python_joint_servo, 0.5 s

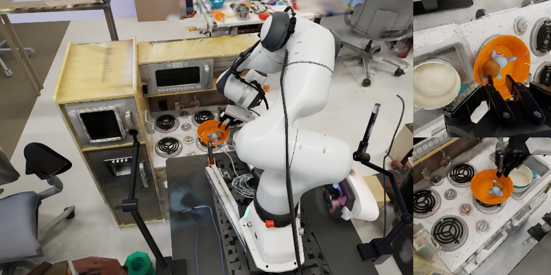R joints -23 58 22 -110 18 163 -16, 573 56 162, 4 41 -91, 22 89 40, 31. Camera -404 236 1169, 67 -7 -74, -10 -99 0
arm.servo_j([-0.398, 1.004, 0.380, -1.923, 0.311, 2.851, -0.272])
arm.gripper.move(0.031)

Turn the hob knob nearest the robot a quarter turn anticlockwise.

arm.servo_j([0.053, 0.844, 0.153, -2.080, 0.484, 2.946, 0.339])
